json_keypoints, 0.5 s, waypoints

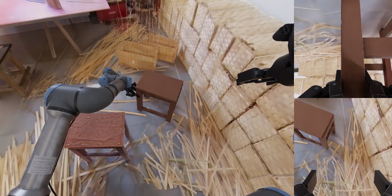R 378 -337 787, 48 -2 -88, -1 -100 2, 88. L 747 67 235, -34 -79 -50, 92 -39 -2, 33. Camera 77 -2 1118, 59 0 -81, 0 -100 0
{"right": {"points": [320.0, -334.8, 891.8, 378.2, -283.4, 785.7, 377.2, -390.9, 787.5]}, "left": {"points": [788.1, 161.5, 295.5, 771.3, 56.3, 234.3, 722.3, 76.7, 235.6]}}

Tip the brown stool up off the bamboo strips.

{"left": {"points": [786.1, 162.8, 290.5, 754.8, 63.3, 230.3, 736.2, 71.1, 230.5]}}
